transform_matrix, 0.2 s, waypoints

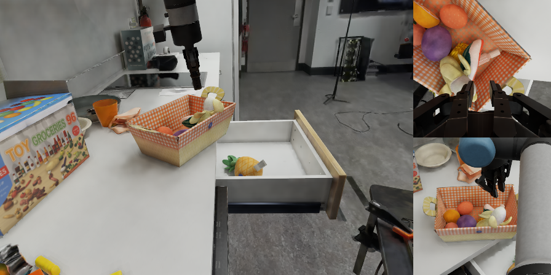R 697 -203 364, -8 -15 -98, 49 -86 10, 24. Camera 379 456 557, 36 -81 -45, -92 -39 -4
matrix: 0.867 0.493 -0.077 0.697 0.478 -0.865 -0.155 -0.203 -0.143 0.097 -0.985 0.364; gripper: 0.024

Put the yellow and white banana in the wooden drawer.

matrix: 0.640 0.766 -0.054 0.680 0.762 -0.642 -0.086 -0.203 -0.100 0.014 -0.995 0.361; gripper: 0.066
